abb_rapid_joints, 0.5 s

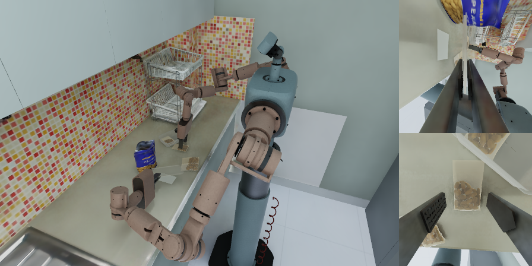R joints -25 94 23 -60 50 92 51, 481 -85 47, 14 2 -99, 8 -100 -1, 67. L joints -107 -42 122 -88 -123 62 -6, 431 295 129, 11 -94 -33, 15 -31 94, 5. Camera -70 995 951, 31 -76 -56, -93 -38 0
T_ROB_R: MoveAbsJ [-24.7,93.9,23.5,-60.0,49.7,92.0,51.4], vmax, fine, tool0;
T_ROB_R: g_MoveTo 67.1;
T_ROB_L: MoveAbsJ [-107.1,-41.6,122.4,-87.8,-123.5,62.5,-5.9], vmax, fine, tool0;
T_ROB_L: g_MoveTo 4.7;

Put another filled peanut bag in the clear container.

T_ROB_R: MoveAbsJ [-25.4,94.0,23.3,-59.0,49.5,91.1,51.2], vmax, fine, tool0;
T_ROB_R: g_MoveTo 67.6;
T_ROB_L: g_MoveTo 0.0;
